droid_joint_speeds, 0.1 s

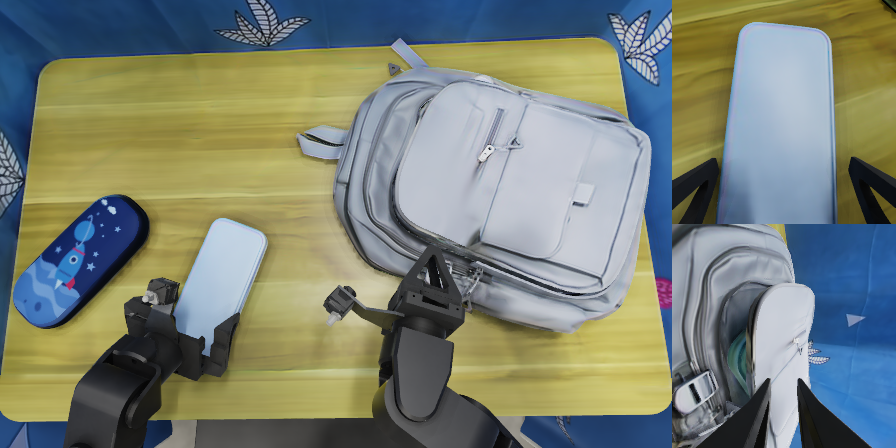R joints -10 28 34 -121 34 28 71, 410 -184 144, 89 -21 -41, 38 -15 91, 20. L joints -9 -1 -7 116 7 -6 -72, 337 123 41, 55 -23 -80, -27 -96 9, 99. Camera 354 -90 644, 19 4 -98, 4 -100 -4

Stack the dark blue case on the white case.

[0.00, 0.00, 0.00, 0.00, 0.00, 0.00, 0.00, 0.80, 0.03, -0.08, -0.12, 0.01, 0.03, 0.24, -0.06, 0.03]
